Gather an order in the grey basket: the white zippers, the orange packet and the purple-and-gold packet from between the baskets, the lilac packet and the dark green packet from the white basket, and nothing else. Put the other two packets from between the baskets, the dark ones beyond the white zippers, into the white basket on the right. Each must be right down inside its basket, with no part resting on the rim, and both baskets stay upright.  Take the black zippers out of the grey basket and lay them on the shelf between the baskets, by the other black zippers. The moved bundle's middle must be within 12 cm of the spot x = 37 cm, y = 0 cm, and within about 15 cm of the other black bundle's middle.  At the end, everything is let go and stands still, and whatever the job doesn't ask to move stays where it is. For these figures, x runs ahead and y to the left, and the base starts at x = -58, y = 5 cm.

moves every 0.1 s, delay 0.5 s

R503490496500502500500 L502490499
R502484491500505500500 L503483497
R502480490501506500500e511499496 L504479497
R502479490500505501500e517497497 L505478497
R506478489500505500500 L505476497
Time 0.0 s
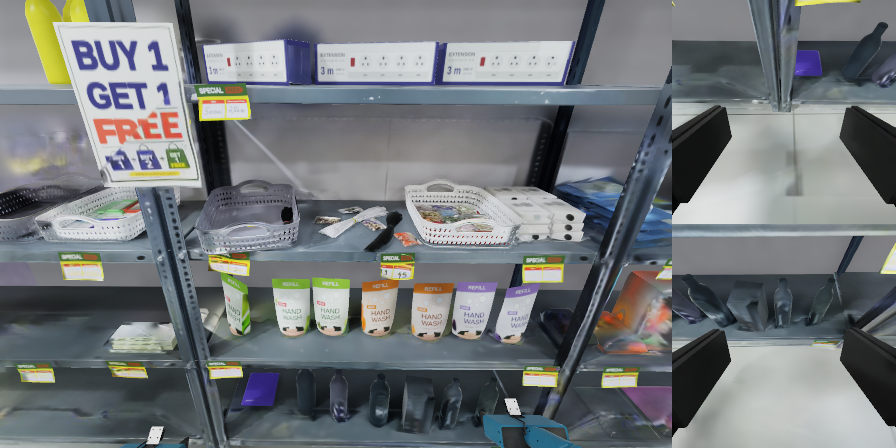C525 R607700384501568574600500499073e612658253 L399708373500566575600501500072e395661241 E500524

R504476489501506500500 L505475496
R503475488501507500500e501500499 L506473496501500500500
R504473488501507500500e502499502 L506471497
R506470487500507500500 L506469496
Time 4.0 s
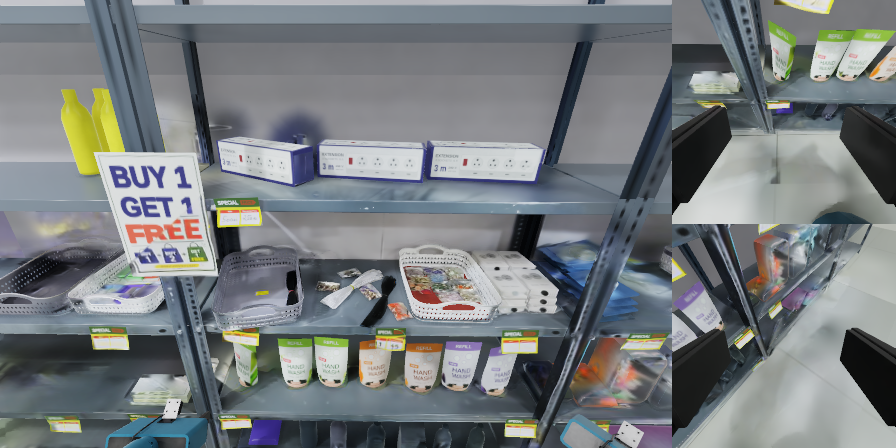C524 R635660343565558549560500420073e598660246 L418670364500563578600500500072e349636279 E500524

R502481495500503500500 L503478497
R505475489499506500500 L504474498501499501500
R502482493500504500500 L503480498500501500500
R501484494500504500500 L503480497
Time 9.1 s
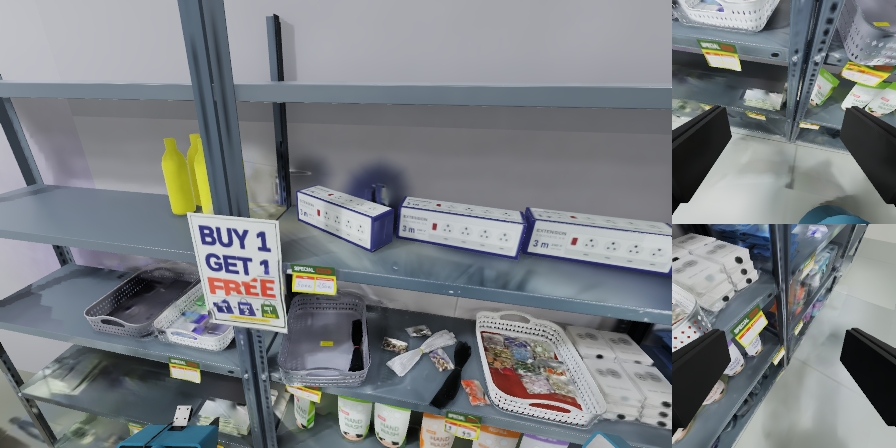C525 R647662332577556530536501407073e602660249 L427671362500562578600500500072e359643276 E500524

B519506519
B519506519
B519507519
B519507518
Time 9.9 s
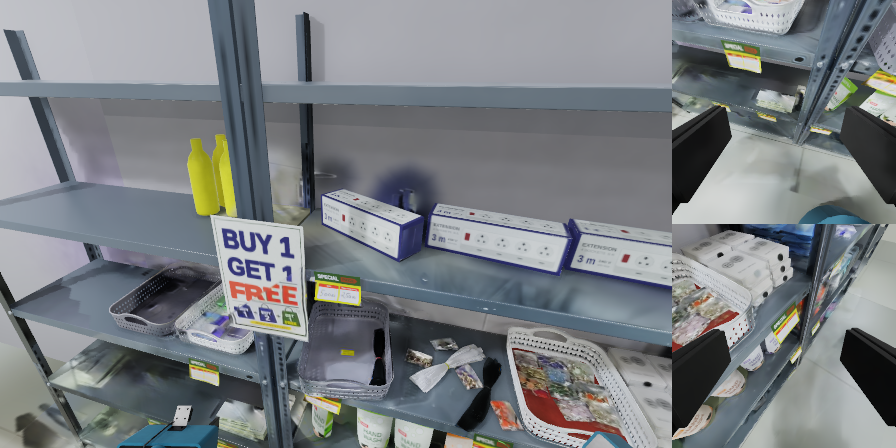C525 R642663332577556530536501407073e597661248 L422672362500562578600500500072e354644277 E500524

B519506519
B519506518
B519506518
B519506518
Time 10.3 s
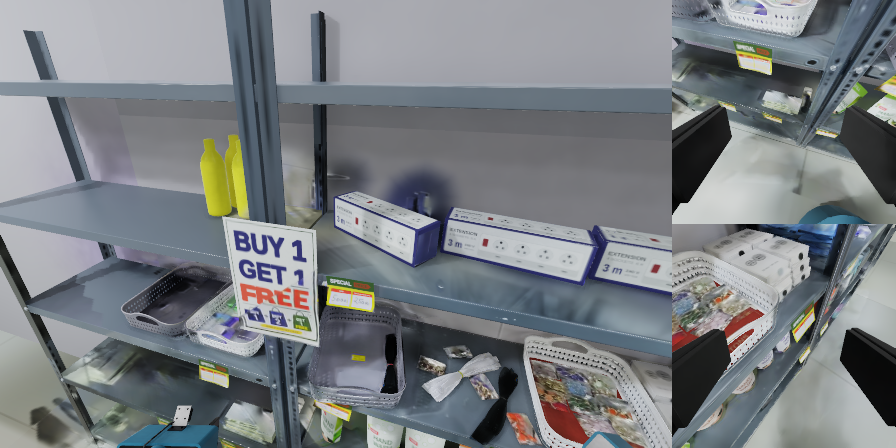C525 R642663333577556531536501407073e598662250 L423673363500562578600500500072e355644277 E500524

B519506519
B519506519
B519506519
B519507518
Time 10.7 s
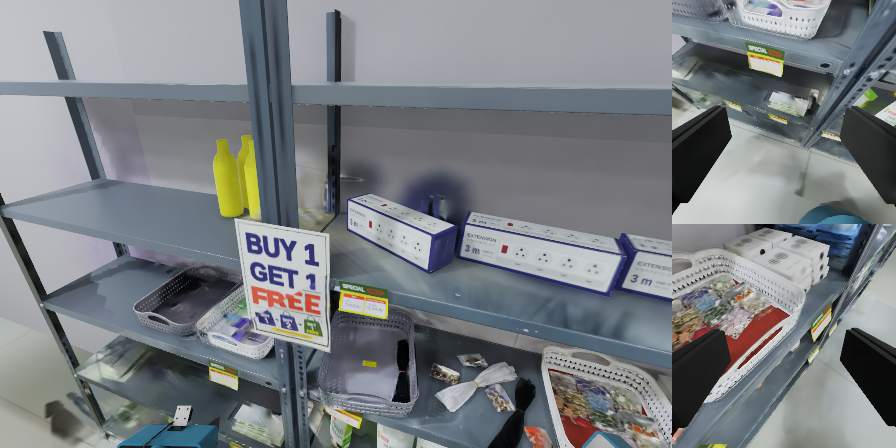C525 R646661332577556531536501407073e602660249 L426670361500562578600500500072e359642276 E500524

B519507518
B519507519
B519506519
B519506519
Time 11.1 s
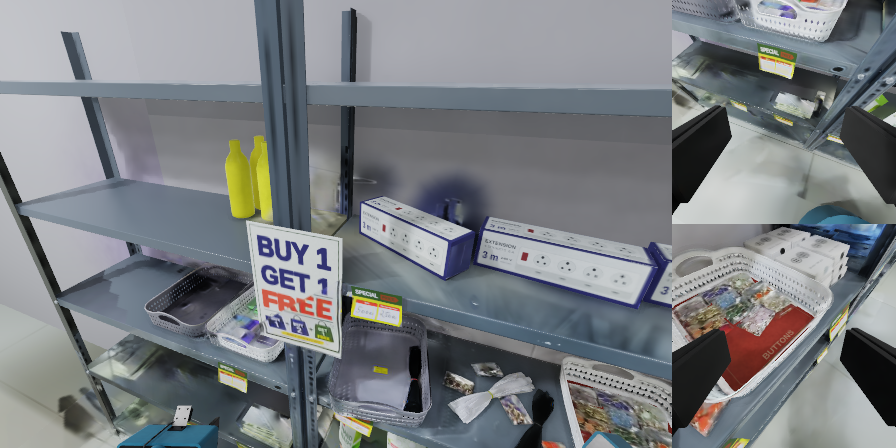C524 R646660335577556531537501407073e602658251 L426669363499562578600500501072e359641277 E500524

B519506518
B519506518
B519506518
B519506519
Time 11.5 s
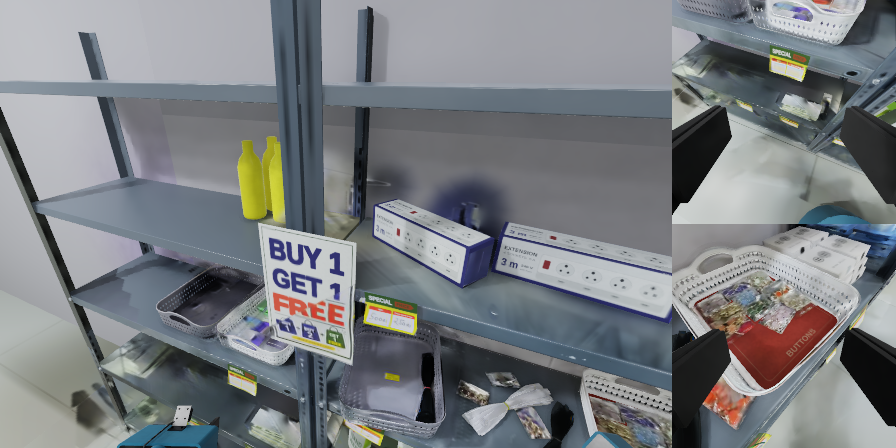C525 R639659331578556529535501406073e594658248 L420668364501562578600500499072e352640279 E500524

B519506519
B519506519
B519506519
B519506518
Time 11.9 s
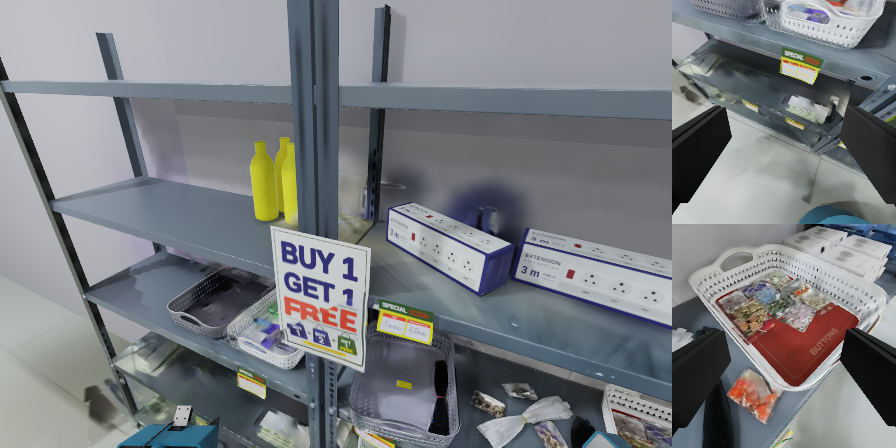C525 R646662331578556530535501406073e601660248 L427671363501562578600500499072e359643278 E500524

B519506518
B519506518
B519506519
B519506519
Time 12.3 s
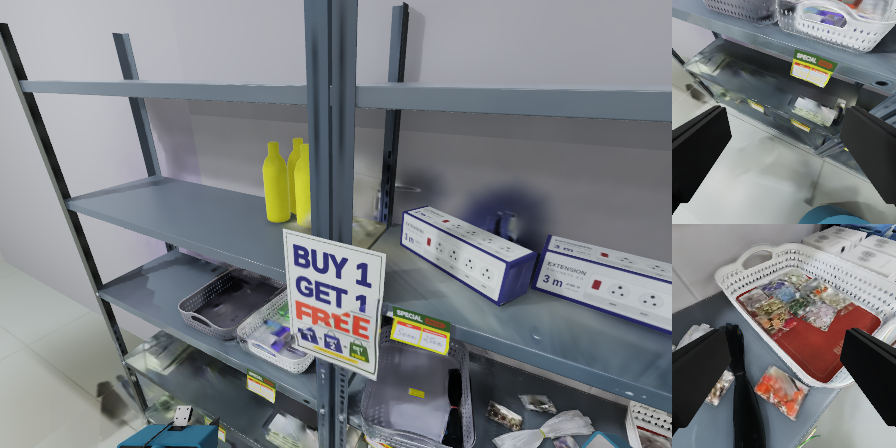C525 R644659329578556530536501407073e599658246 L424669361500562578600500500072e356640276 E500524

B519506519
B519506519
B519506518
B519506518
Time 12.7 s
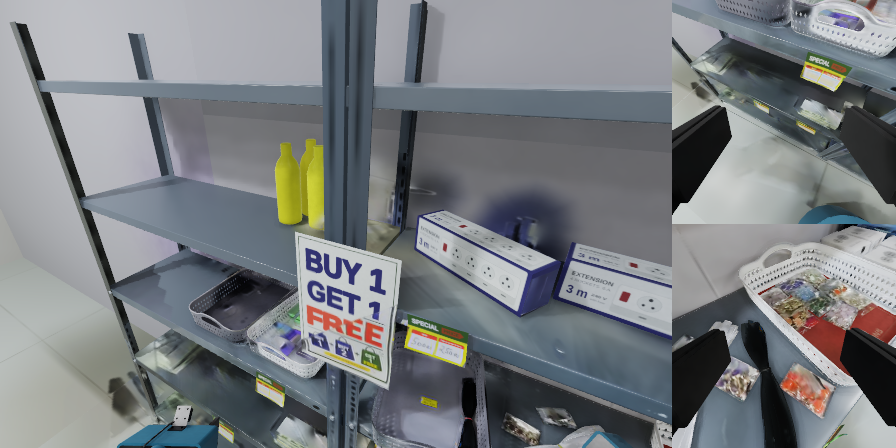C525 R644665331577556530536501407073e599663247 L425674361500562578600500500072e357646276 E500524

B519506518
B519506518
B514504514
B509503509
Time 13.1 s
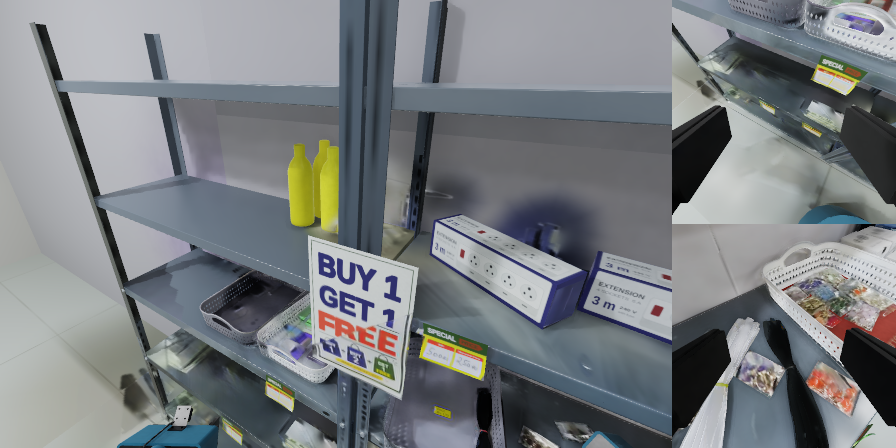C525 R641661333577556530536501407073e597659249 L422670363500562578600500500072e354642278 E500524

hold
hold
hold
hold
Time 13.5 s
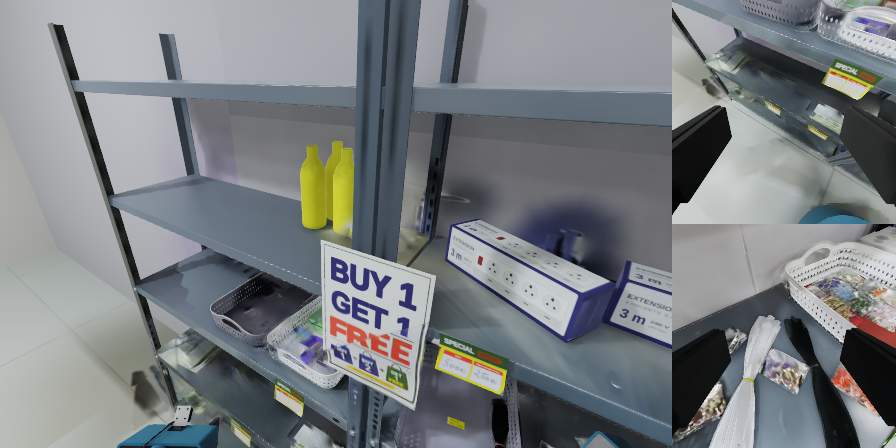C525 R645660332578556529535501406073e600659249 L426669365501562578600500499072e357641280 E500524

hold
E255607
E255607
E296566
